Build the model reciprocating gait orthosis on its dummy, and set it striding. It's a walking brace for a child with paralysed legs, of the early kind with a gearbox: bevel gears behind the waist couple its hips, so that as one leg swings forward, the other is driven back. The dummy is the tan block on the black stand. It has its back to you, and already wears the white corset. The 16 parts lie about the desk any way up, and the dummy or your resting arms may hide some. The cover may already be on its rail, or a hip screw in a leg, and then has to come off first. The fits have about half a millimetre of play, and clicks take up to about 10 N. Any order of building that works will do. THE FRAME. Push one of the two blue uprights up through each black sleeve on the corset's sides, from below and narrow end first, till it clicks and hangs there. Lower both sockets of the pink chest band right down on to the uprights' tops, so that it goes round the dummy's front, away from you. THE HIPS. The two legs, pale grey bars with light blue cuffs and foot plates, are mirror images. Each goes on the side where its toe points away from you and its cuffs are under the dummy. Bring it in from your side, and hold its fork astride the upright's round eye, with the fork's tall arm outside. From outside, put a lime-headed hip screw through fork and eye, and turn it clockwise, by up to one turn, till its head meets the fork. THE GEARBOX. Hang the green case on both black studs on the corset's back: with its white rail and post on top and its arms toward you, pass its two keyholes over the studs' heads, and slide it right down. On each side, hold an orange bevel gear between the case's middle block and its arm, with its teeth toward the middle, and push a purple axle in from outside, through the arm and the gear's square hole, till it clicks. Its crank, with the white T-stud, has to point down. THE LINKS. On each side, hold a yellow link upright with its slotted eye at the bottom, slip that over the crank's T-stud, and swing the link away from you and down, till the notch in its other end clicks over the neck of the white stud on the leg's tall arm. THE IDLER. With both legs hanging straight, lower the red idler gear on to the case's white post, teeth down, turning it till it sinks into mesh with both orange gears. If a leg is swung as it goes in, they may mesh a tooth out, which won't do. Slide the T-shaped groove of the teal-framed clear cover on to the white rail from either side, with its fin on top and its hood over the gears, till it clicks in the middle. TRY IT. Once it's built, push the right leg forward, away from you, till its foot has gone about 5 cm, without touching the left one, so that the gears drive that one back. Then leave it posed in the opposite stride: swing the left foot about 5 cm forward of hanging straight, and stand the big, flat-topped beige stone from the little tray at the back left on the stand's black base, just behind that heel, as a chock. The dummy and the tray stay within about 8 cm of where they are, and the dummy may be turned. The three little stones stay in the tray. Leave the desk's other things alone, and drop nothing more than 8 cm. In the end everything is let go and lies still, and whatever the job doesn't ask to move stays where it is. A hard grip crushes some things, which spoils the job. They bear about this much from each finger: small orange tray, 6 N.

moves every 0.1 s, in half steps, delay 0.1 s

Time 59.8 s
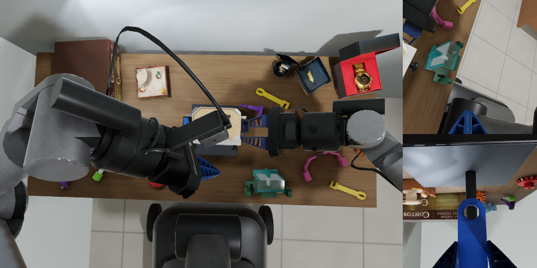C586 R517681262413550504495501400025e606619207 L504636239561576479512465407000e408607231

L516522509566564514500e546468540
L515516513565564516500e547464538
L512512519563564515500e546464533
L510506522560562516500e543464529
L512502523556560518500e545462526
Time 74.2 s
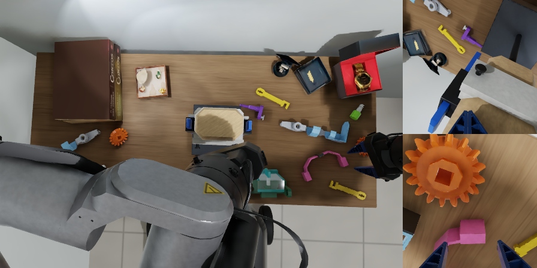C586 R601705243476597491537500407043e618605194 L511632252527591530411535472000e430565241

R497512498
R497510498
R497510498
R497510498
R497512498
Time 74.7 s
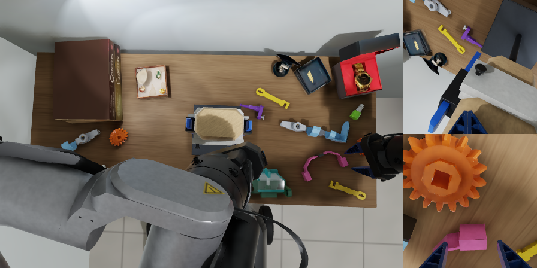C586 R600708242476597490537500407043e617606194 L511632252527591530411535472000e430565241

R497512498
R498510496
R499510497
R499512497
R497512498
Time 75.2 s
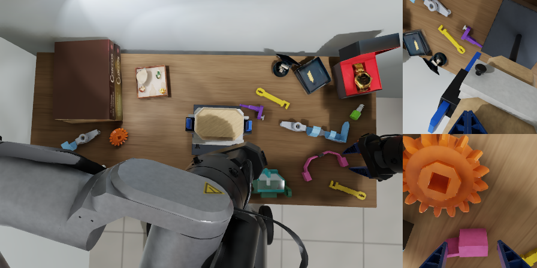C586 R599710242476597490537500407043e617608194 L511632252527591530411535472000e430565241

R497510498
R498506499
hold
hold
R498502499500500500468
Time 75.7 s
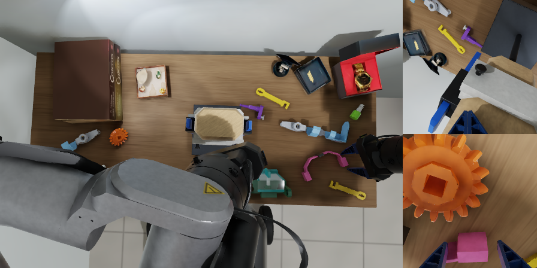C586 R599711242476597490537500407043e617609194 L511632252527591530411535473000e430565241

R498502499500500500468
R498502499500500500482
R500500500500500500487
R500500500500500500487
R499500497500500500487
R499500497
R500500500
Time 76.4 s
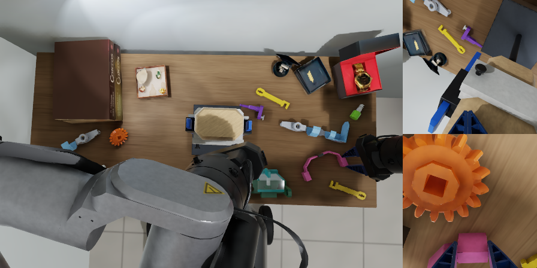C586 R599711242476597491537500407026e617608194 L511632252527591530411535473000e430565241

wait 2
R501488498
R500476500
R502478501
R501476503
R499472502
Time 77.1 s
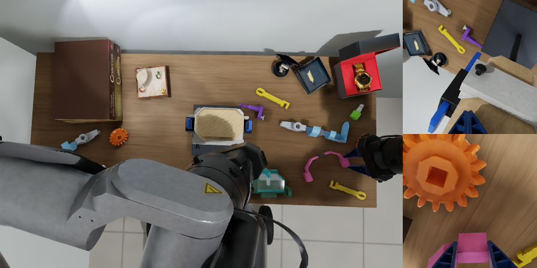C586 R599708241476597490537500407026e618606194 L511632252527591530411535473000e430565241

R500468504
R501474503
R501486503
R499494502
R499496502
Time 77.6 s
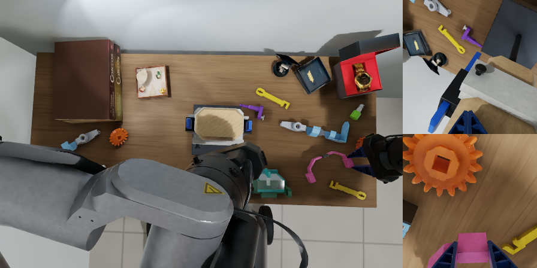C586 R599703242476597490537500407026e619602193 L511632252527591530411535473000e430565241

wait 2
R499498502
hold
R493490512502502501490e500498504
R473464540504508505490e498494512
R444426574506514510490e495490525
R419390601508518514490e493484537
R401358614511520518490e490478542
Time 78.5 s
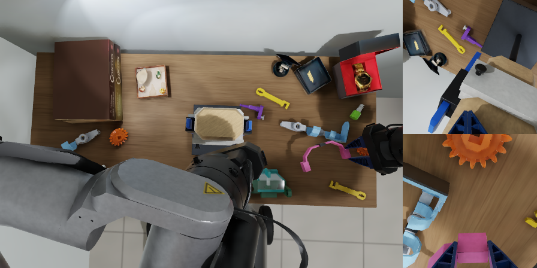C586 R589690253470595495526503404026e618600197 L511632252527591530411535473000e430565241

R389332607510520522490e489472544
R389314591510518522490e489466544
R394310566508514518490e488462541
R404316540507510516490e485460538
R417332520506506513490e487462532
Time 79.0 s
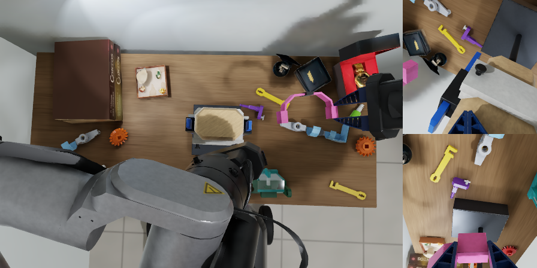C586 R562644272453588506507510401026e615592207 L511632252527591530411535473000e430565241

R436358503506504510490e488468525
R452394496505502507490e490476517
R471438495e493484512
R488476498e496494507
R496494500
